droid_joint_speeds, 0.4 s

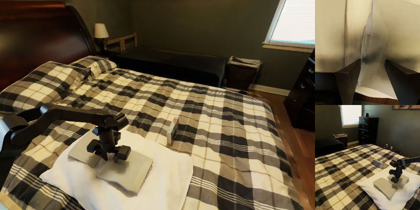R joints -10 131 93 -54 0 -24, 408 -71 88, -3 0 -100, 24 -97 -1, 43. Camera 101 -466 697, 74 38 -55, 47 -89 1

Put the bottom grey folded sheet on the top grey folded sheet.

[0.01, -0.01, -0.01, 0.01, -0.01, 0.01, 1.00]
